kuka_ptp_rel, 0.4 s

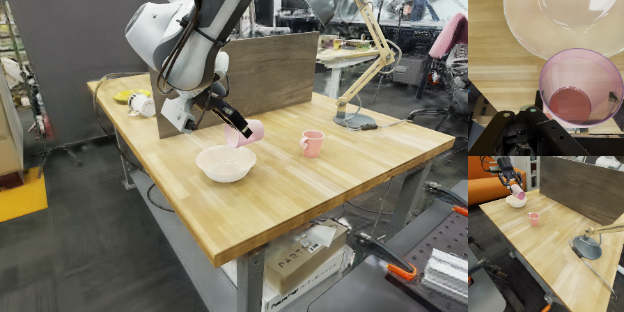R joints 47 40 -23 -99 -19 113 132, 566 145 124, -7 -62 -78, 99 -11 0, 68. Camera 13 547 421, 72 -50 -48, -58 -82 -2

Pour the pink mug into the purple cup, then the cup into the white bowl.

PTP_REL {A1 0.70, A2 1.26, A3 -0.48, A4 1.31, A5 -0.02, A6 -1.33, A7 0.20}
GRIP(28.9)
